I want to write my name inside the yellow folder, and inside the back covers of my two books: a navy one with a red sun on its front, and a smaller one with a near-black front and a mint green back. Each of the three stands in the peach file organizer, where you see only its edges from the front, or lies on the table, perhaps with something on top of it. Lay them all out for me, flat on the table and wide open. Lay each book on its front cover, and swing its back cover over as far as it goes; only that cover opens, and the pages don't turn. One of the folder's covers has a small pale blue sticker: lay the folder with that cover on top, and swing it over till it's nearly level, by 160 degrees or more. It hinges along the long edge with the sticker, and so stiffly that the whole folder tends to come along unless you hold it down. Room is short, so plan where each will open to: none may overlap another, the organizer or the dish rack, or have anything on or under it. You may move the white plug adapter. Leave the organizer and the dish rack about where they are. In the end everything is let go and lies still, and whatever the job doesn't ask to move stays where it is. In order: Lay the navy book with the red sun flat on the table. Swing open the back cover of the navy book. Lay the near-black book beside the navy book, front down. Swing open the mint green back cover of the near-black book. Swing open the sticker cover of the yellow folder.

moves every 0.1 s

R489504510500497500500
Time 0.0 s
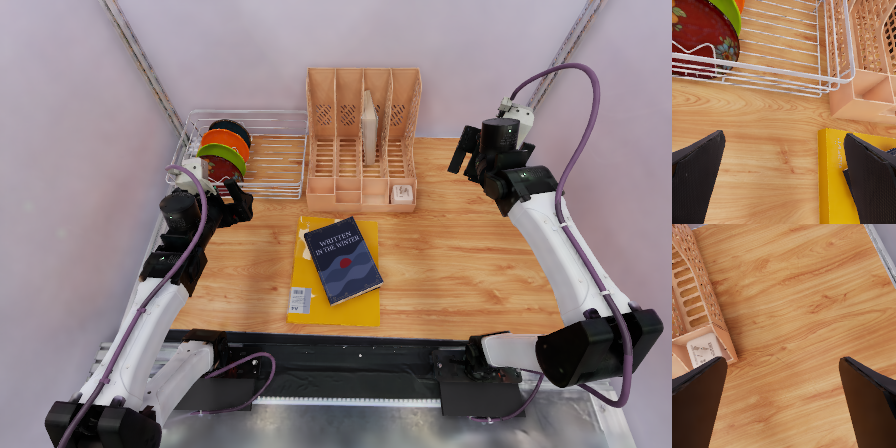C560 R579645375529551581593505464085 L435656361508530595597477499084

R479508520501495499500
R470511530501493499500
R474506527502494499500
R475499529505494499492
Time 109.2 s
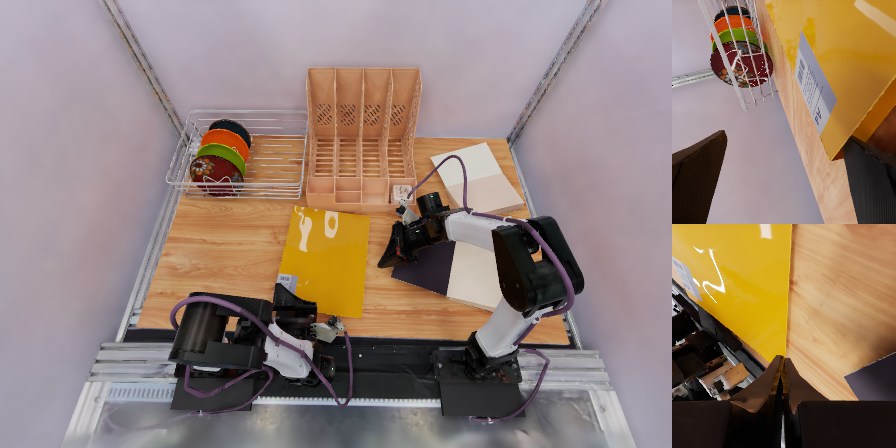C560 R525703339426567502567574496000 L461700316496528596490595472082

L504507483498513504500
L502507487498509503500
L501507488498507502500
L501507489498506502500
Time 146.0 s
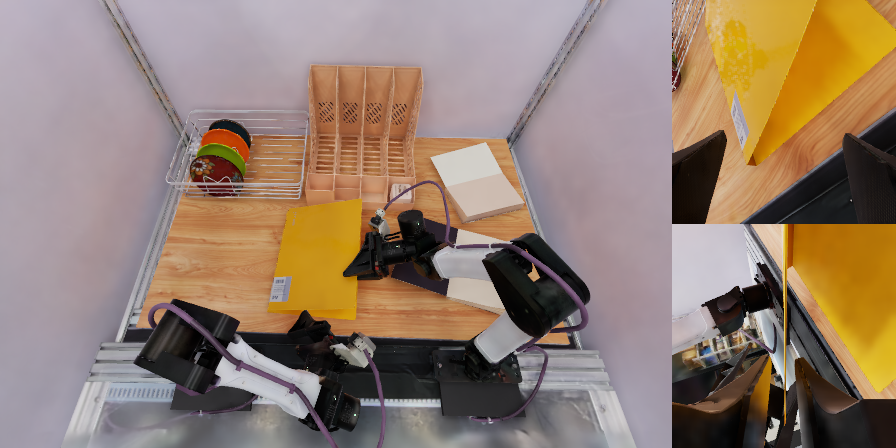C560 R502689327406534500534594498020 L485693297519539590554572457083

R500500502
R500500502
R500500502
R500500502
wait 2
R500500501500501500480
R500499501500501500480
R500500501500501500489
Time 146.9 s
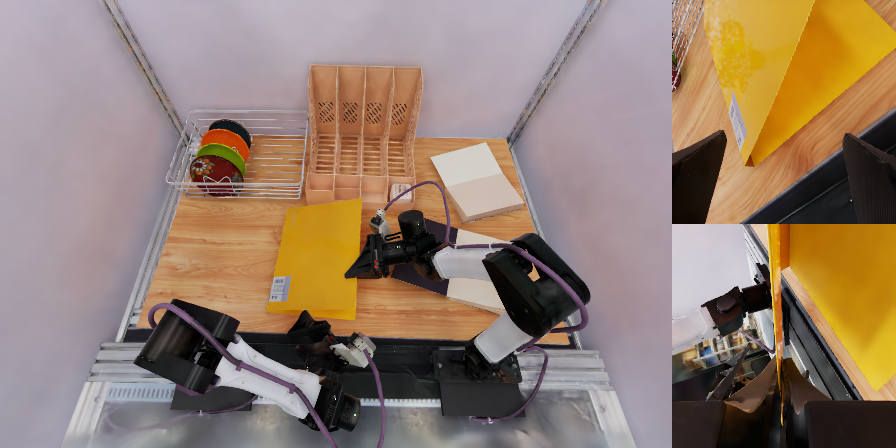C560 R502690327406534500534594498002 L485693297519539590554572457083

R499498502
R499498502
R499498502
R499498502
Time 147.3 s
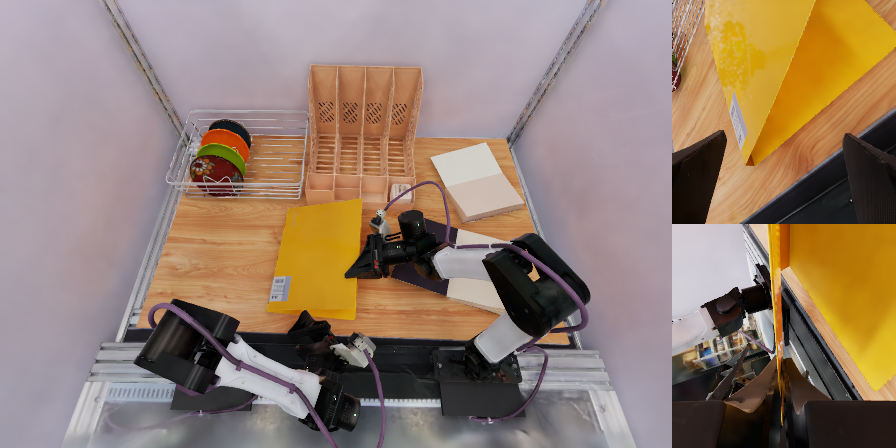C560 R502690327406535500535594498002 L485693297519539590554572457083

R499498502
R499498501
R499498501
R499498501
R499498501
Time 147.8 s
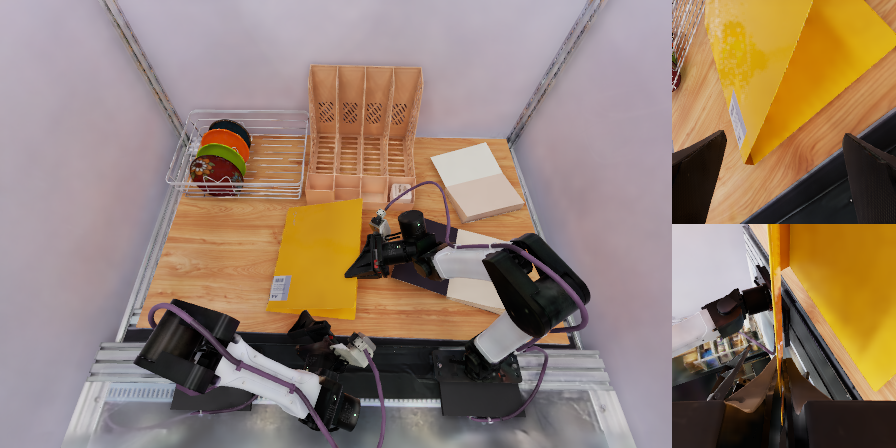C560 R502690327406535501535594497002 L485693297519539590554572457083

R501498497501498500499
R502498494501497500499
R504498491501496500499
R505498489501495500499
R505500488501494500499
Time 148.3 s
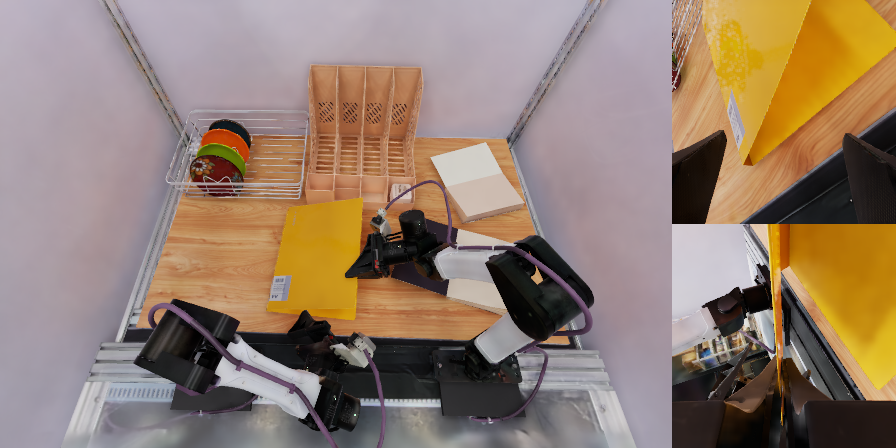C560 R502689326406535500535594498002 L485693297519539590554572457083

R505501486500494500499
R506502485500493501499
R506502485499493501499
R505501487499493501499
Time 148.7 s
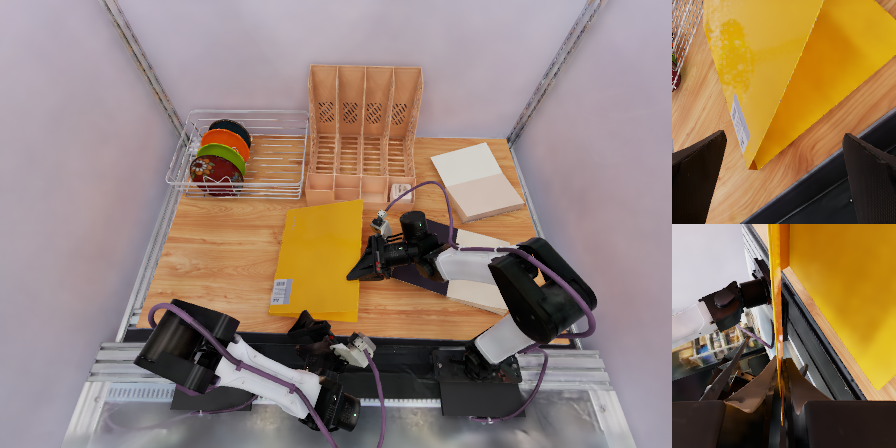C560 R503689325406535499535594499002 L485693297519539590554572457083

R504500489500494501499
R503500490500495501499
R503499491500495501499
R502499492500495501499
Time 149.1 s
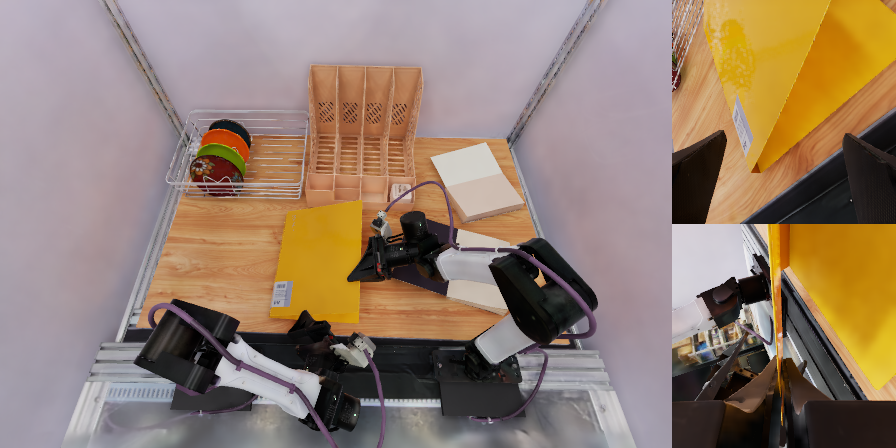C560 R504689324406535497535594500002 L485693297519539590554572457083

R502500493500496501499
R501500495
R501500497
hold
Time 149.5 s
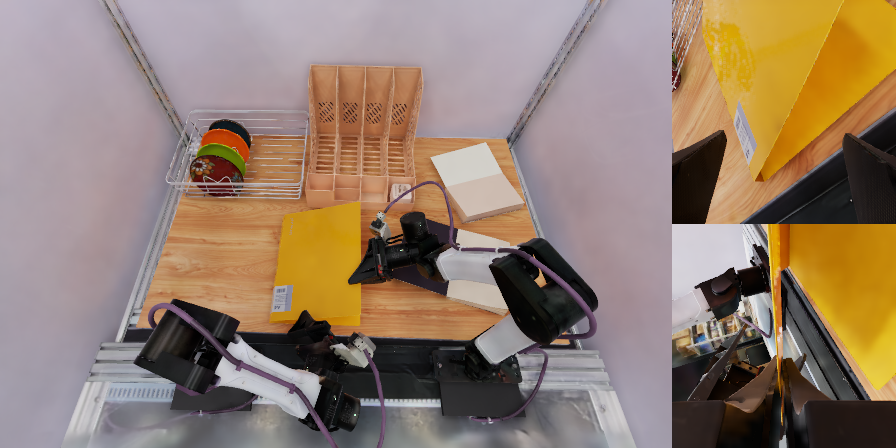C560 R504689322406534494534594501002 L485693297519539590554572457083

hold
hold
hold
hold
R500500501499500500527
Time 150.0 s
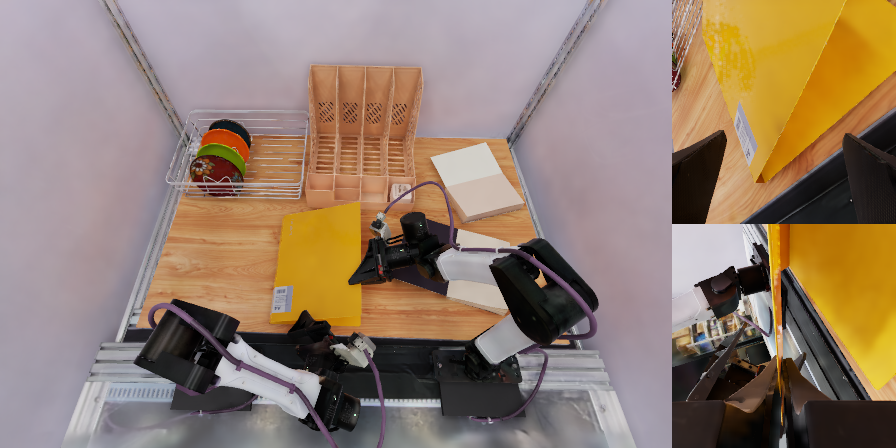C560 R504689322406534494534594501004 L485693297519539590554572457083

R500500501499500500527
R500500501499501500522
R499502502
R499502502
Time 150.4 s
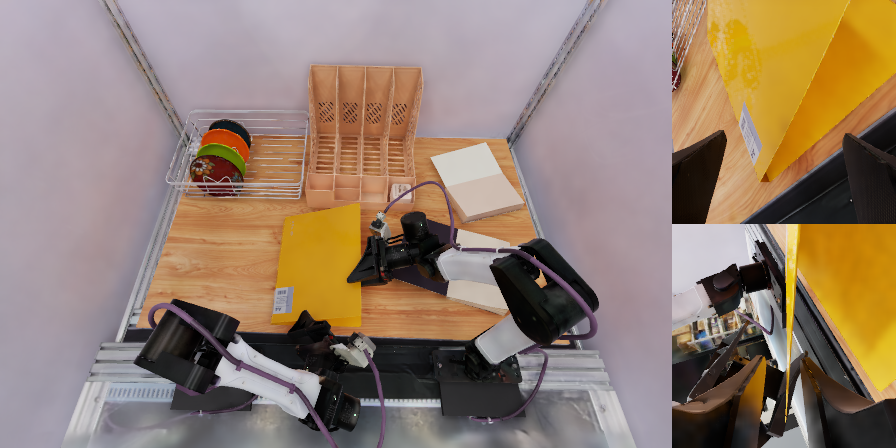C560 R504688322406533493533594502028 L485693297519539590554572457083

R500502502
R500503501
R500503501
R500503501
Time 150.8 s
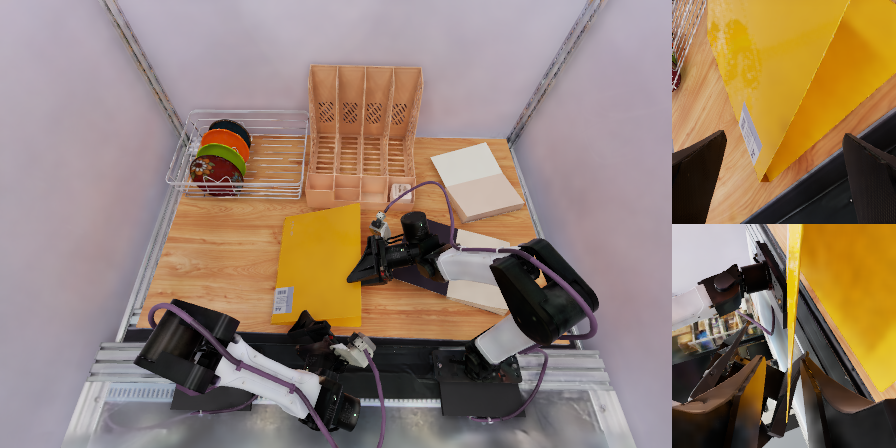C560 R504688322406533493533595501028 L485693297519539590554572457083

R500503501
R500503501
R512499501
R524494501
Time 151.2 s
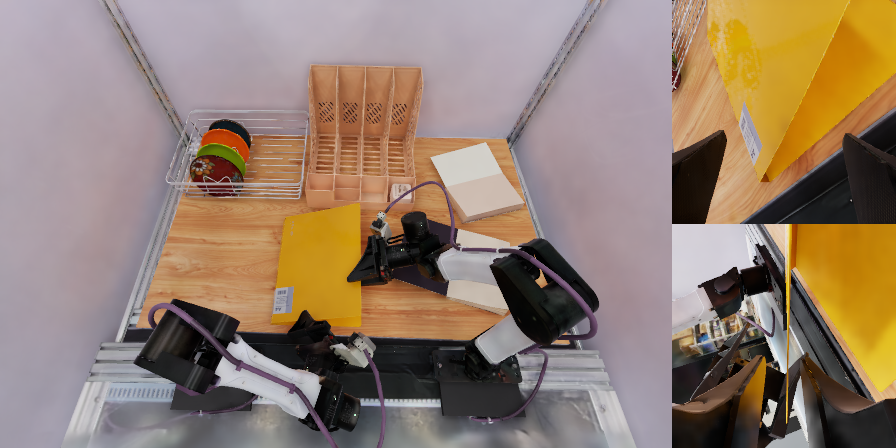C560 R505688323406534495534594500028 L485693297519539590554572457083

R535489501
R539485496
R535493495499495497495
R531501498498495493495
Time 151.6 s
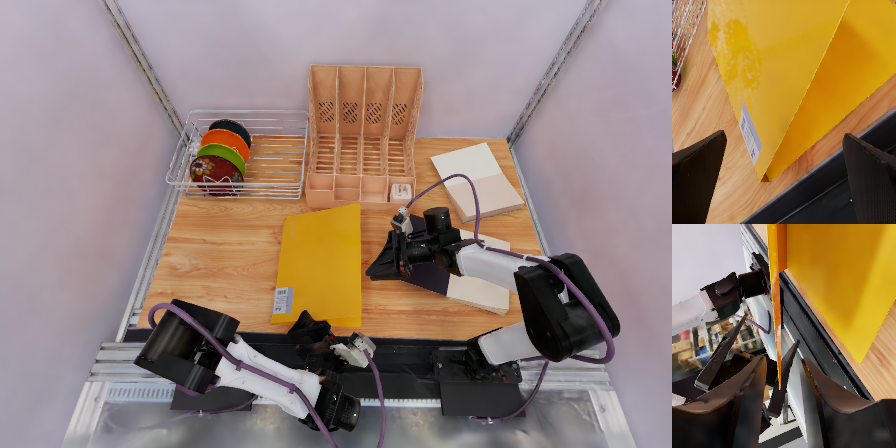C560 R517686326407537501537593499025 L485693297519539590554572457083

R520514507498496487487
R514526512498497482490
R509539516497499477487
R508544519497502474493
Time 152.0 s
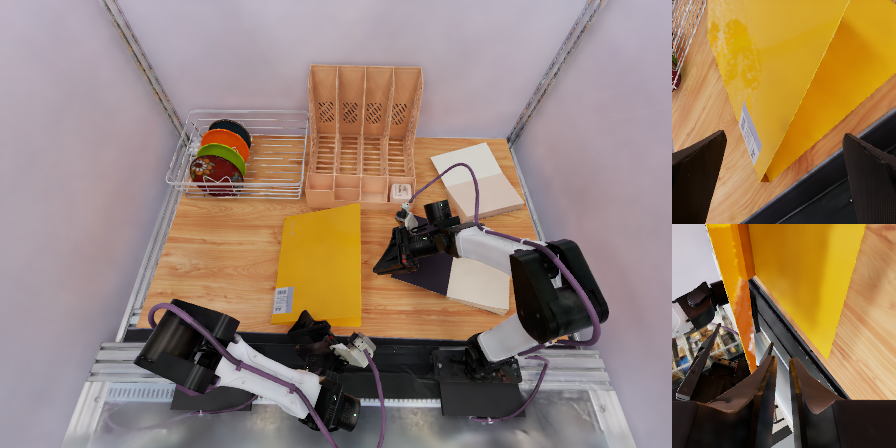C560 R521693331414551500551586498008 L485693297519539590554572457083

R500540518499502477489 L500500506
R492535516500502480494 L499501512
R480528510500500487500 L499502517500501500500
R472521509500500492500 L499501521
